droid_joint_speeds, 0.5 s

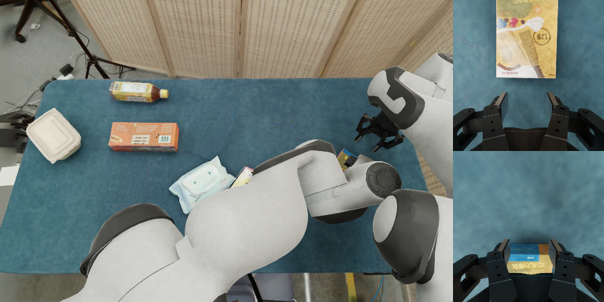R joints -13 45 -10 -84 11 112 -36, 616 -464 66, -22 15 -96, -57 -82 1, 47. L joints -37 45 -20 -92 27 141 -80, 436 -336 63, 14 -10 -99, -57 -82 0, 47. Camera 246 -19 852, 37 2 -93, 6 -100 0

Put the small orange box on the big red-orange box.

[0.00, -0.01, 0.01, -0.10, 0.03, 0.08, 0.04, 0.45, 0.02, 0.00, 0.01, -0.07, 0.02, 0.06, 0.06, 0.45]
